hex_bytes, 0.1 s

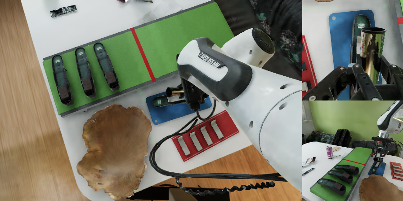R 117 761 220, -39 92 -7, -19 0 98, 33. Camera 854, 1 97 24, 100 -1 0

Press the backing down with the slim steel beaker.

800800800800800800FF6
